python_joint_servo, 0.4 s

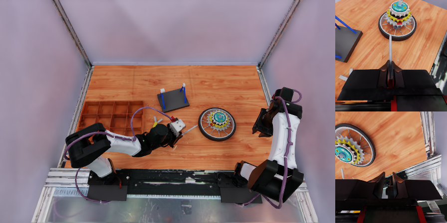R joints -23 65 62 -71 0 6, 177 -376 159, 25 -11 -96, -49 -87 -3, 25. L joints -62 88 28 38 -6 -2, 199 -35 71, 52 -76 -39, -83 -56 0, 8. Camera -181 8 936, 51 3 -86, 2 -100 -2
right.servo_j([-0.404, 1.129, 1.083, -1.234, 0.005, 0.112])
right.gripper.move(0.025)
left.servo_j([-1.076, 1.540, 0.482, 0.660, -0.099, -0.033])
left.gripper.move(0.008)

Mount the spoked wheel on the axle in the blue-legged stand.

right.servo_j([-0.084, 1.113, 1.024, -1.145, 0.092, 0.329])
right.gripper.move(0.031)
left.servo_j([-0.995, 1.406, 0.470, 0.512, -0.043, 0.109])
left.gripper.move(0.000)
